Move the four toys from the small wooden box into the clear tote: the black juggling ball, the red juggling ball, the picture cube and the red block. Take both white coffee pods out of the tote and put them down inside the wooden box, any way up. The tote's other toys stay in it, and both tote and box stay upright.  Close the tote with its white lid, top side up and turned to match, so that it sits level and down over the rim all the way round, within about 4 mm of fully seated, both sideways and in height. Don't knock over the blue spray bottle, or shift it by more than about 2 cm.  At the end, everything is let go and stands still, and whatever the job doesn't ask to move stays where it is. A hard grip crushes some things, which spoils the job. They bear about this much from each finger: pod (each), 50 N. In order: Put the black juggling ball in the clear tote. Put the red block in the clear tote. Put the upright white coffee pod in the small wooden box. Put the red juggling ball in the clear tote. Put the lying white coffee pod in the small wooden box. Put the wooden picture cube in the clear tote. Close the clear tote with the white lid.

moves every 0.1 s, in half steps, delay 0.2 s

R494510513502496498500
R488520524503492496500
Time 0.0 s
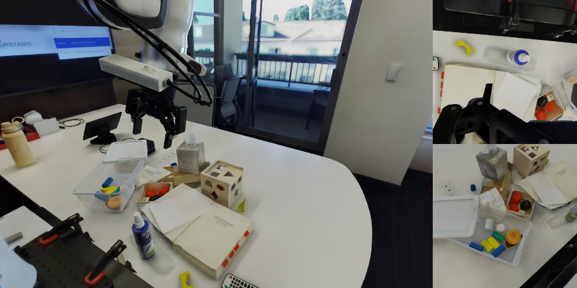C527 R461559363475597494413480545087e387455299

R473550562508478491500
R458574594510468488500
R443600622512458486500
R435614637513452484500
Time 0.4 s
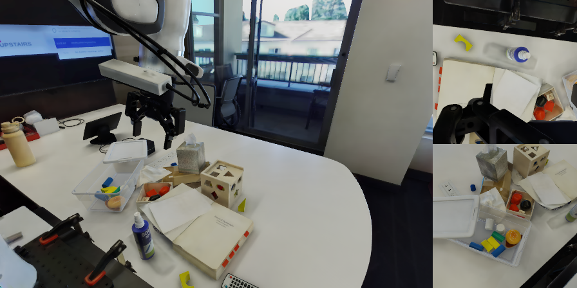C527 R459563367478597494410482540087e387455300

R432620641515450484500
R434622643515448484500
R436622641515448484500
R440622642515448482500
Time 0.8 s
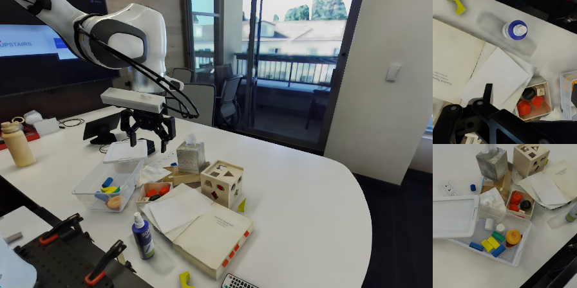C527 R449578387488599497402489517087e391454309

R442628640515448482500
R444632639515446482500
R454644628515446482500
R463654622513448482500
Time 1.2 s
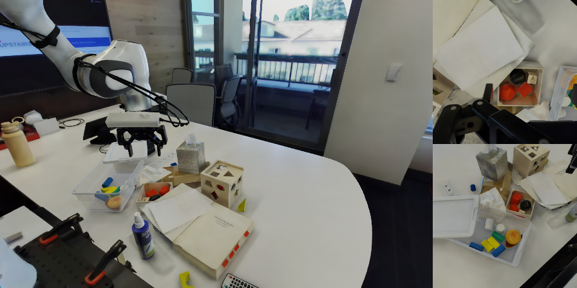C527 R439595407498600504400499491087e395456327

R479656600508464487500
R490656582503480492500
R504638560502490498500
R513618545
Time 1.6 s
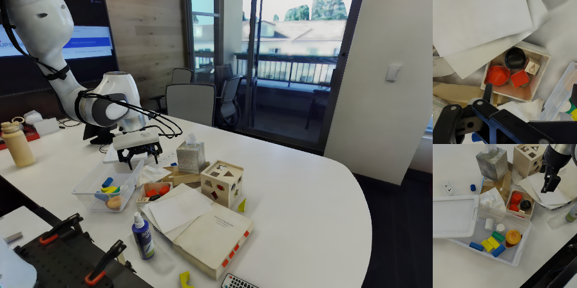C527 R432616422505599510405508469087e399464349

R517586531
R518558523
R515530519
R509512518
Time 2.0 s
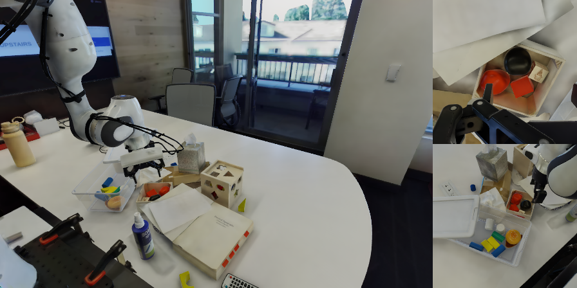C527 R431633426505599510406508466087e403475364

R505502517
R504498515
R504498513
R504498511
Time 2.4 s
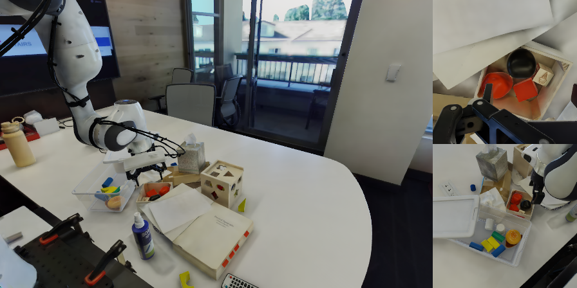C527 R432636427505599510406508466087e405478367

R505500509
R505500505
R504502503
hold
